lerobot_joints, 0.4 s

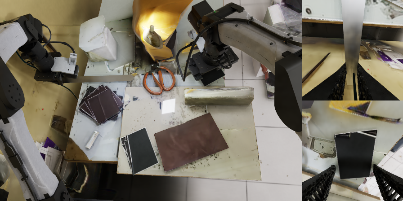R joints 30 140 118 -61 1 2, 433 -61 14, 11 5 -99, 46 -89 1, 90. L joints 18 133 104 -62 0 107, 418 446 9, -2 0 -100, -100 -1 2, 24. Camera 5 -7 690, 43 16 -89, 6 -99 -15
{"right_j1.pos": 29.8, "right_j2.pos": 140.1, "right_j3.pos": 117.9, "right_j4.pos": -60.9, "right_j5.pos": 0.5, "right_j6.pos": 2.4, "right_grip.pos": 96, "left_j1.pos": 17.5, "left_j2.pos": 132.8, "left_j3.pos": 104.4, "left_j4.pos": -62.3, "left_j5.pos": -0.2, "left_j6.pos": 106.7, "left_grip.pos": 25}

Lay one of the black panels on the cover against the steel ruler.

{"right_j1.pos": 29.8, "right_j2.pos": 139.6, "right_j3.pos": 115.6, "right_j4.pos": -59.0, "right_j5.pos": 0.3, "right_j6.pos": 2.9, "right_grip.pos": 94, "left_j1.pos": 14.8, "left_j2.pos": 107.3, "left_j3.pos": 81.3, "left_j4.pos": -64.6, "left_j5.pos": 0.2, "left_j6.pos": 90.4, "left_grip.pos": 0}
